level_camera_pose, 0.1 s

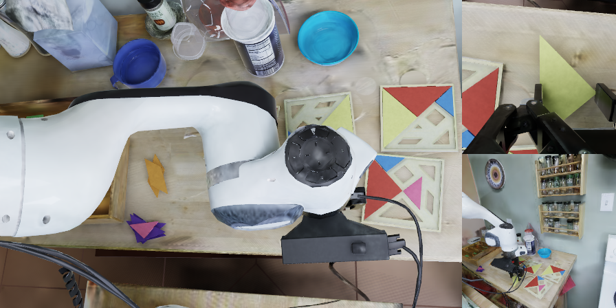R -34 822 156, -5 100 3, -100 -5 -2, 59. Camera 856, -22 93 30, 97 23 0
R492706289495600503400495498059

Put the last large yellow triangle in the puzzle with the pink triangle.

R497704289500600500403500523049
